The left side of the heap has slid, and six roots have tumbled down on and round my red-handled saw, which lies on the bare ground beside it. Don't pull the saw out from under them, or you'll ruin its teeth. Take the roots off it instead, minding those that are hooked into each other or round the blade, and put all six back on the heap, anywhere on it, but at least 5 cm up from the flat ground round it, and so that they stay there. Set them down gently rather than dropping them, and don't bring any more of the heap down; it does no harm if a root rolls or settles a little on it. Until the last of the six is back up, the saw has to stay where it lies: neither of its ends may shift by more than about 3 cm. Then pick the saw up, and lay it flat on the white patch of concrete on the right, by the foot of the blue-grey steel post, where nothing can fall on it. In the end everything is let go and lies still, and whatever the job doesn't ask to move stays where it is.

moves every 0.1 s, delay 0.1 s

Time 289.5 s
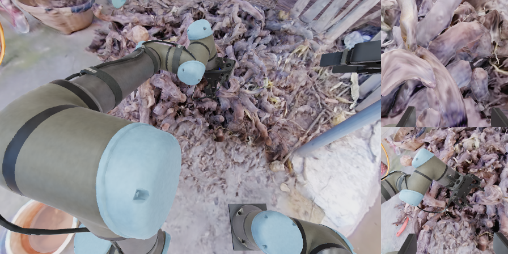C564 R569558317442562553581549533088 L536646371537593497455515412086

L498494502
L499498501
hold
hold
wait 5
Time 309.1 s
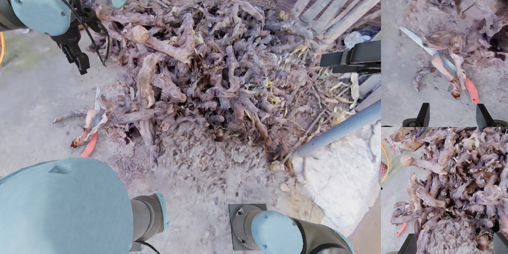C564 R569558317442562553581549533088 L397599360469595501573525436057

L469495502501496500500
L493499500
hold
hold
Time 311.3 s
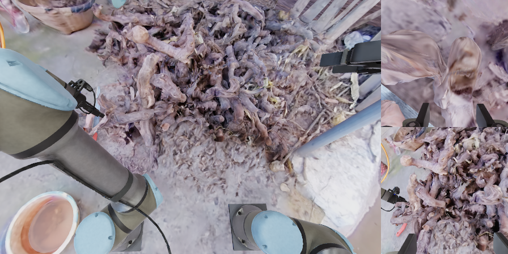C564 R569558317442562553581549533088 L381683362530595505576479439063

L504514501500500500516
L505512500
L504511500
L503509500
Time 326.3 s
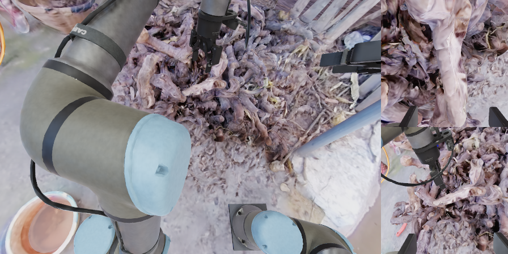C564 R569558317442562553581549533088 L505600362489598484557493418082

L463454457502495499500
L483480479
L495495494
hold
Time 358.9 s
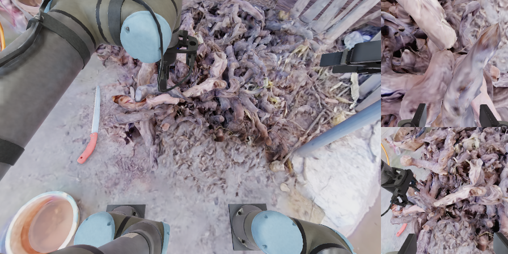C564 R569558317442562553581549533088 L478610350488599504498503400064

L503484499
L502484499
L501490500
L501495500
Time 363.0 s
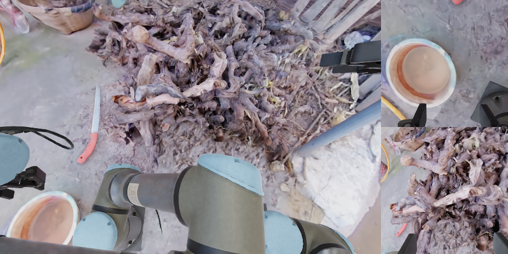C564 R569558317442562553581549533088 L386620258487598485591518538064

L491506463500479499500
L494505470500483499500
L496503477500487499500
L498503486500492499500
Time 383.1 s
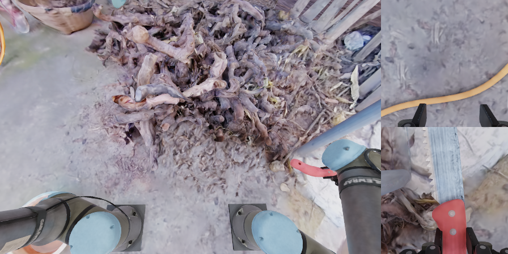C564 R633653279499600507507507400030 L356626115500600500476500597064

R547511506500484497490
R552515504500483497490
R555519500500482497490
R558523496499481496490
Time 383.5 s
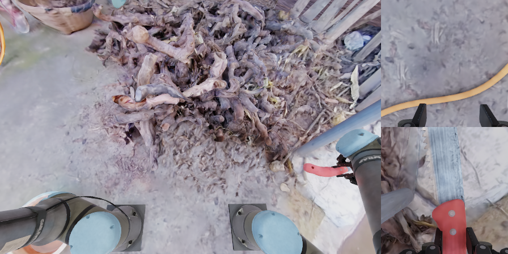C564 R649657281501600507526506404030 L356626115500600500476500597064

R559527492499481496490
R559531488499481497490
R556532484499482498490
R552533482498483498490
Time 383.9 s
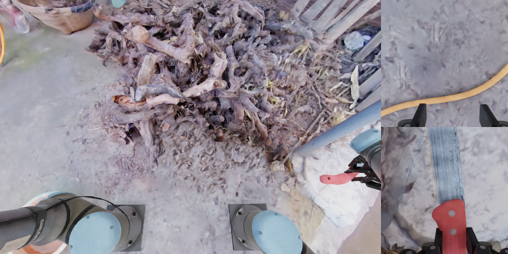C564 R673669277503600506551503414030 L356626115500600500476500597064

R545532480498485498490
R539531480499487498490
R532526481499489499490
R524520485499492499490
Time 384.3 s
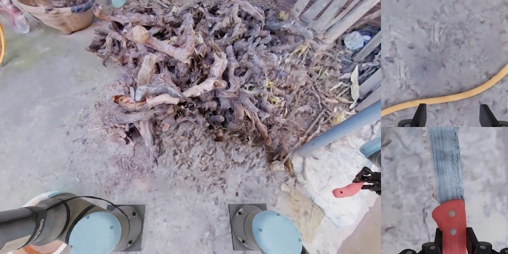C564 R688680270505600505566501425030 L356626115500600500476500597064

R514512491499495499490
R506505496
R502501499
hold
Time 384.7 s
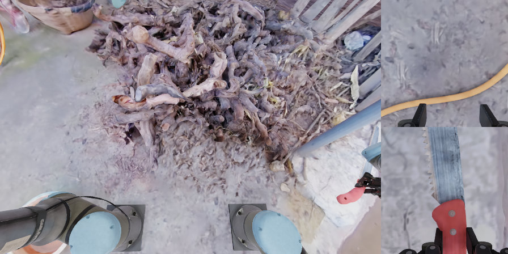C564 R691683268505600505569500427030 L356626115500600500476500597064

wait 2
R501505500
R501511500500501500490
R500514500
R499513499
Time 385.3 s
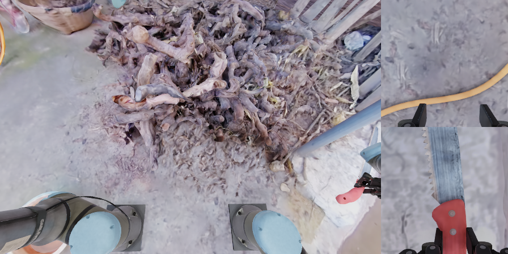C564 R692685268506600505569500427029 L356626115500600500476500597064

R499511499
R499511499500501501490
R499509500
R499508500
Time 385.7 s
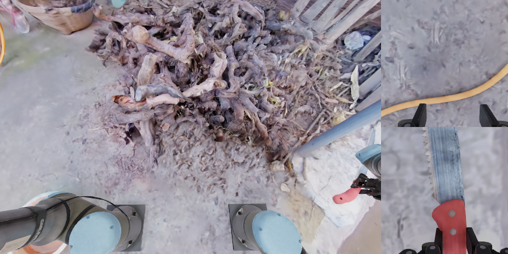C564 R692689267505600504568500427029 L356626115500600500476500597064

R500507501
R499507500500501500490
R499507500
R499506500
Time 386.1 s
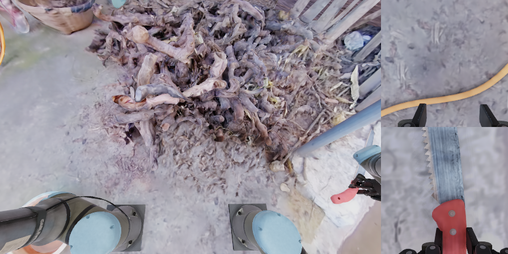C564 R692692267505600505567500426029 L356626115500600500476500597064

R499506500
R499505500
R498505500
R499504500
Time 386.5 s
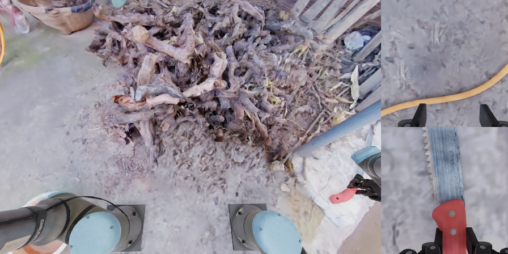C564 R692694267505600505567500426029 L356626115500600500476500597064

R499504500
R499504500
R499503500500501500490
R499503500
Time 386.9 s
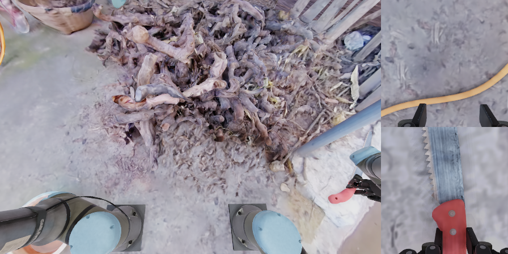C564 R692695267505600505567500426029 L356626115500600500476500597064

R499503500
R499504500
R499504500
R499504500
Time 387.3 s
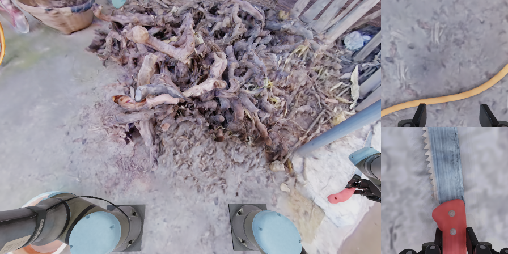C564 R692696267505600505566500425029 L356626115500600500476500597064

R499503500
R499503500
R498503500
R498503500
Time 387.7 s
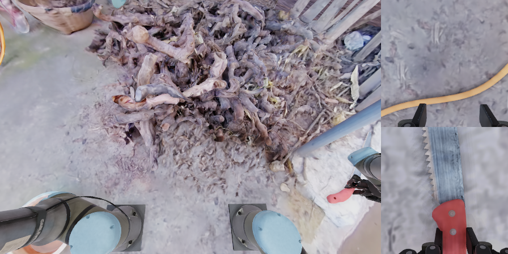C564 R692697267505600505566500425029 L356626115500600500476500597064

R499501500
hold
hold
hold
R499500500500501500529
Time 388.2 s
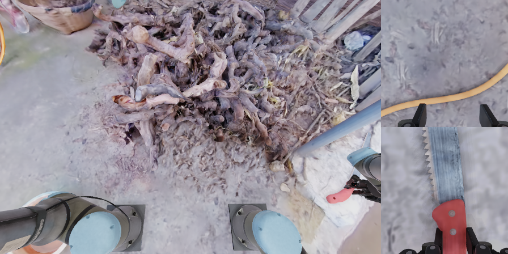C564 R692697267505600504566500425029 L356626115500600500476500597064

R499500500500501500529
R499500500500500500529
R500499500500500500521
R500493500500500500507
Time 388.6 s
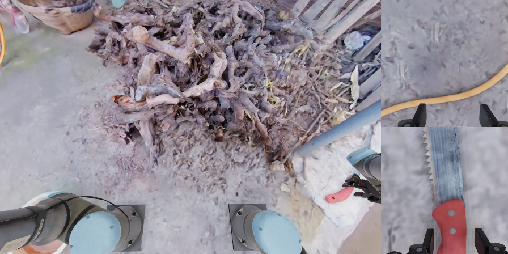C564 R691697267505600504566500425055 L356626115500600500476500597064

R500488500
R501483500
R501483500
R501483500
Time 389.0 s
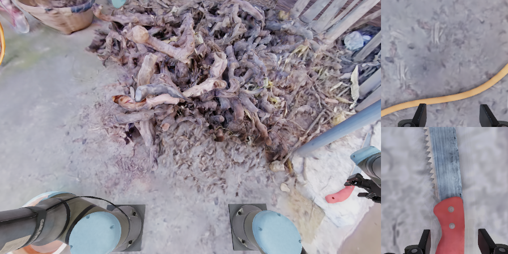C564 R691692267505600504566500425058 L356626115500600500476500597064

R500484500
R500484500
R501484500
R501483501
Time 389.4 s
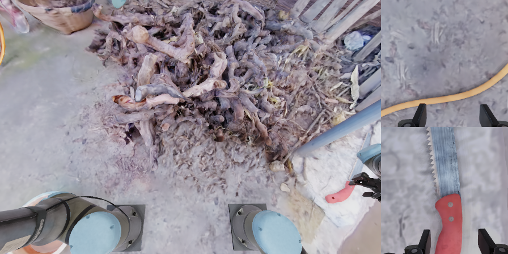C564 R691687267505600504566500425058 L356626115500600500476500597064

R501483500
R501483500
R501484500
R501490500
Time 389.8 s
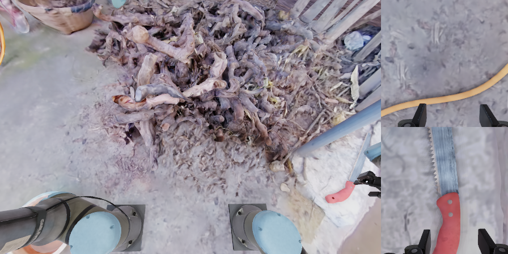C564 R691681267505600504566500425058 L356626115500600500476500597064

R500495500
hold
hold
hold
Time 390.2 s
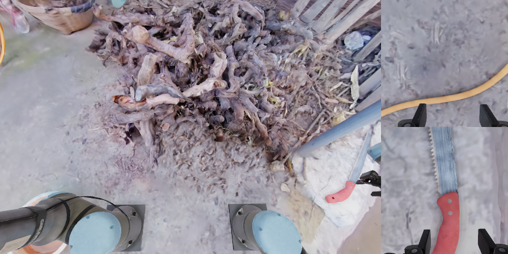C564 R691679267505600504566500425058 L356626115500600500476500597064

hold
hold
hold
hold
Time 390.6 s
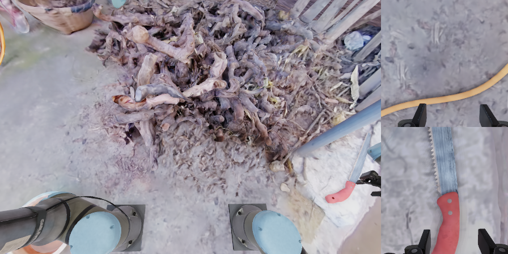C564 R691679267505600504566500425058 L356626115500600500476500597064

hold
hold
hold
hold
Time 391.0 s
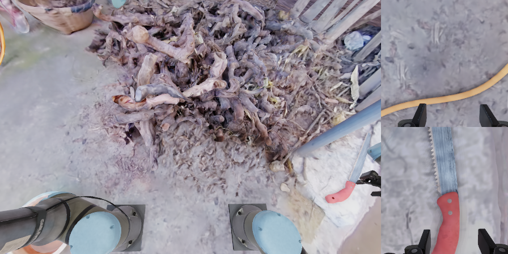C564 R691679267505600504566500425058 L356626115500600500476500597064

hold
hold
hold
hold
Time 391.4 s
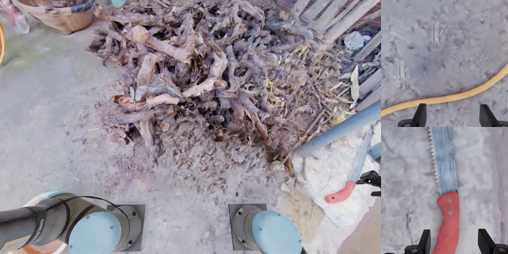C564 R691679267505600504566500425058 L356626115500600500476500597064

done
